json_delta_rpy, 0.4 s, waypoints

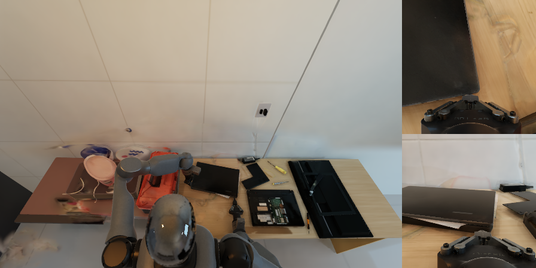R 395 -338 12, 95 -6 -30, -7 -100 -1, 0. L 491 -29 21, -6 -8 -99, -92 40 3, 0. Camera -126 -61 1269, 67 -3 -74, -2 -100 3

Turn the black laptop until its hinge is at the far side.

{"right": {"position": {"x": 8.1, "y": -5.0, "z": 8.0}, "rotation": {"roll": -0.2, "pitch": -0.6, "yaw": 0.2}}, "left": {"position": {"x": -4.9, "y": -11.5, "z": 0.9}, "rotation": {"roll": -1.2, "pitch": 0.0, "yaw": -0.4}}}
